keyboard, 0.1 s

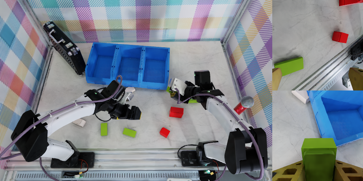R 168 819 465, -57 67 47, 38 -30 88, 31. L -41 832 335, 58 81 -5, 78 -57 -25, 85. Camera 950, -2 87 50, 100 2 0

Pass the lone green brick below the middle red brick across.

R> d9 f4 w2 k1 q1 l4 x31 L> f5 s5 i1 e1 j4
